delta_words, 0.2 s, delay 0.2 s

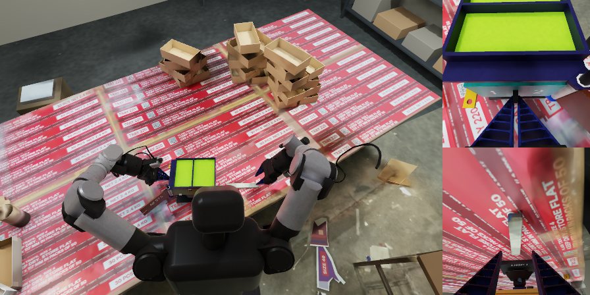R 148 1149 564, -48 87 -5, 3 -4 -100, 46. L -278 1086 548, 75 66 1, 2 0 -100, 7. Camera 1220, -2 83 55, 100 3 0

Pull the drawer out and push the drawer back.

R right 0 tipaway 0 open 1 L right 9 tipaway 0 close 7
